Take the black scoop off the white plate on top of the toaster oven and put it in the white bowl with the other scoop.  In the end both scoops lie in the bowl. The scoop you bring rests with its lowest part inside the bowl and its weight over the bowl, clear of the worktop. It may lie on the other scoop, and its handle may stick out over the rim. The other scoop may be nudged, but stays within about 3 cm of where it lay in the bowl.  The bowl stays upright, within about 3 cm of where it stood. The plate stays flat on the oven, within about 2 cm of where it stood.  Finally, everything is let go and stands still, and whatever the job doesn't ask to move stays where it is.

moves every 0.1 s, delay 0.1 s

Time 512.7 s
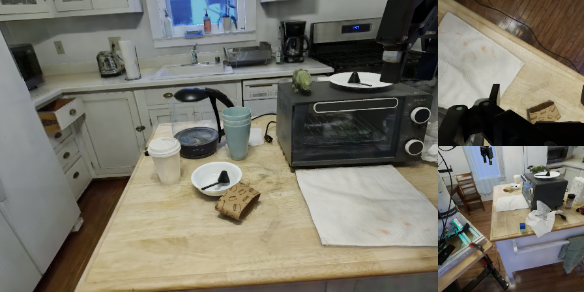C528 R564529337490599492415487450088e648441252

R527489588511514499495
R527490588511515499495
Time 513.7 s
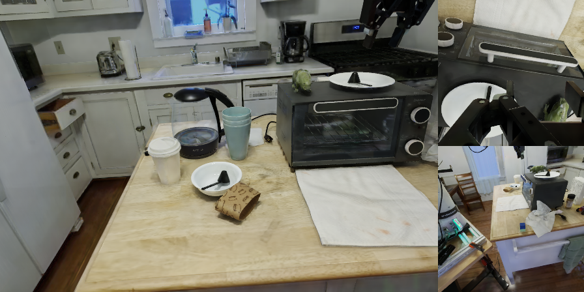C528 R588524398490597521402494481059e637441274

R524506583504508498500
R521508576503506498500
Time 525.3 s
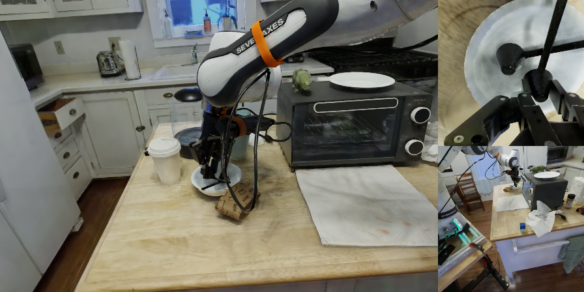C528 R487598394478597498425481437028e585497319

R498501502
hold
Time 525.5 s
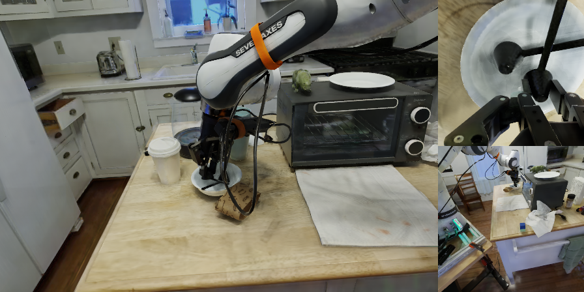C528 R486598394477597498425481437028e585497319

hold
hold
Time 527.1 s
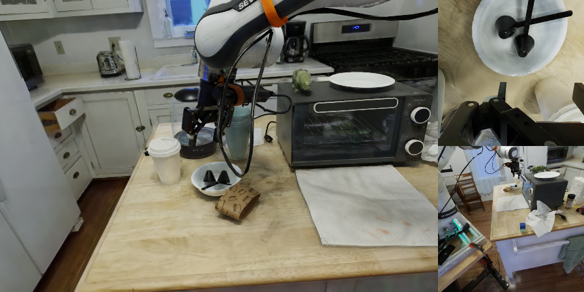C528 R486577399475597502425482436079e588489317

R518483487496500498505
R515493487496500498500
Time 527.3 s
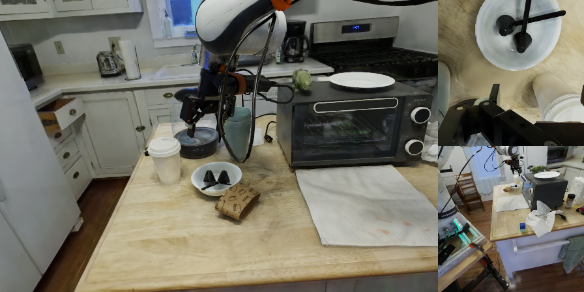C528 R487572398475597502425482436088e589486316

R514498488496499498500
R513499488497499498500
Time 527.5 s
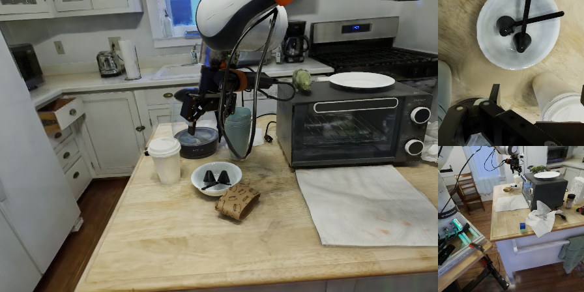C528 R487572398475597502425482437088e589485316

R513498489497499498500
R512498489497499498500
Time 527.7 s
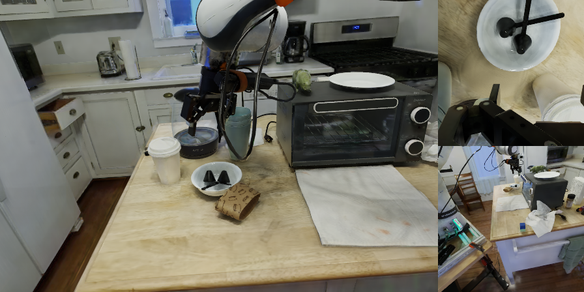C528 R488572398475597502425482437088e589485316

R511497490497499499500
R509498492
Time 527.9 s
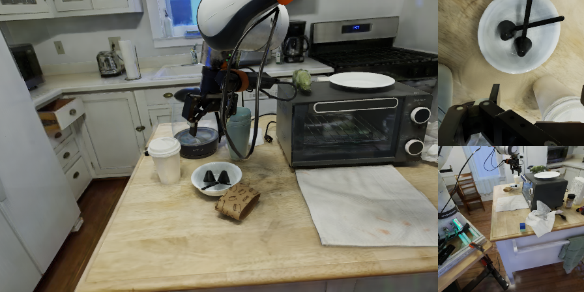C528 R489572397476597501425482437088e590484316

R505500494
R502501495
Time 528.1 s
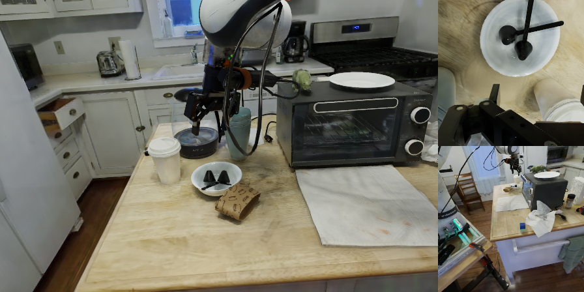C528 R491571396477597500424482437088e591482315

R499502497
R498502499
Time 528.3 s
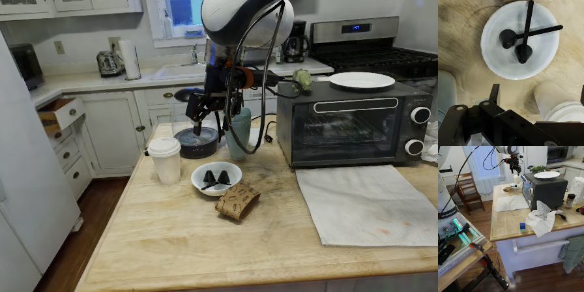C528 R491571395477597499424481437088e591481315

R497501501
R497500503
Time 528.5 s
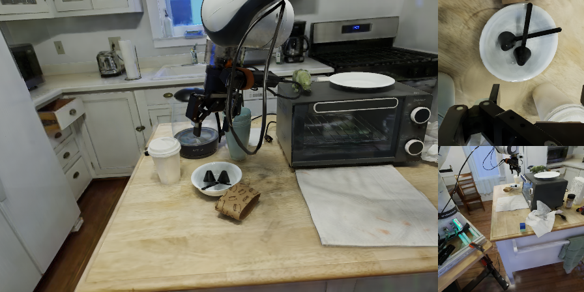C528 R491571395477597498425481437088e591481315

R498500503
R498500503
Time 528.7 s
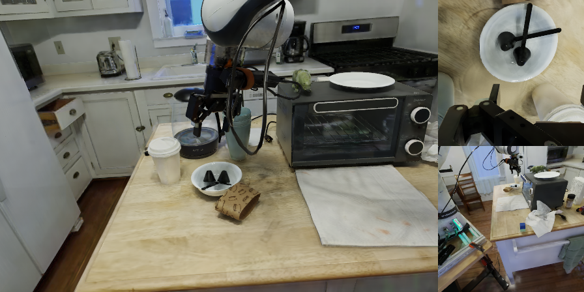C528 R491571395477597498425481436088e591481315

R497500503
R497500503
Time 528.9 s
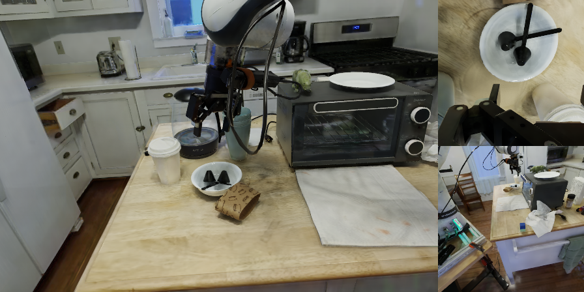C528 R491571395477597498425481436088e591481315

R497500503
R497500503
R497500503
R497500503
R498500502
R498501502
R498502501
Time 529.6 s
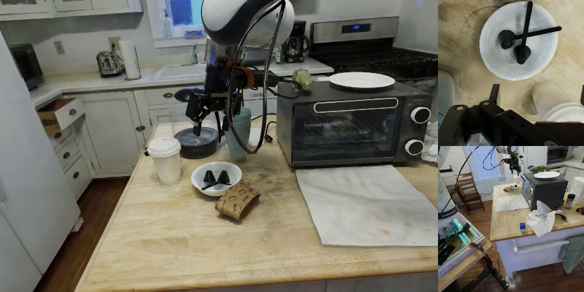C528 R491571395476597499425481436088e591481315

R498502501
R499502501
R499502501
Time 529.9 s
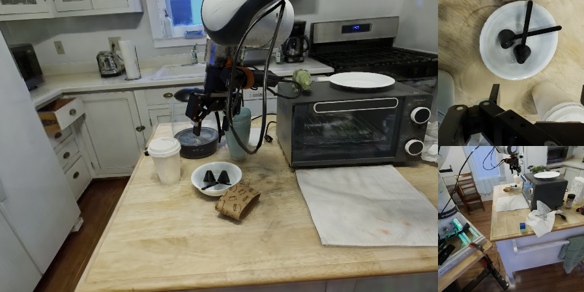C528 R491571395476597499425481436088e591481315

hold
hold
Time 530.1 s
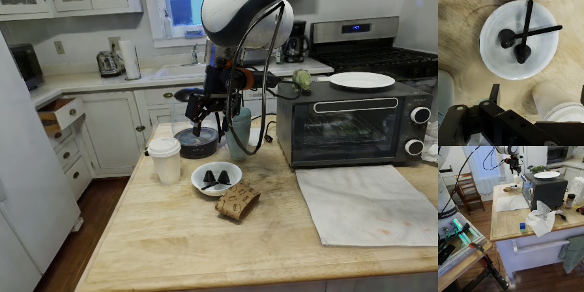C528 R491571395476597499425481436088e591482315

done
